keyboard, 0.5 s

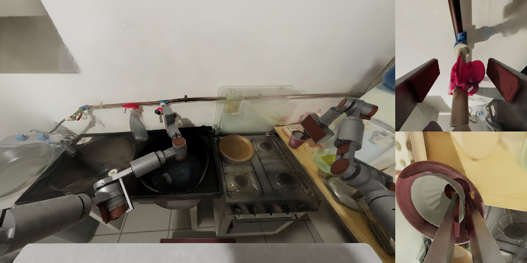R 659 601 602, -2 98 21, 13 21 -97, 5. L -207 457 710, -40 -1 92, -1 100 0, 62. Base. Camera 753, 0 66 75, 100 0 0

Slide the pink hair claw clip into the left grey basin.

R> f7 x5 L> a2 r1 w5 x5
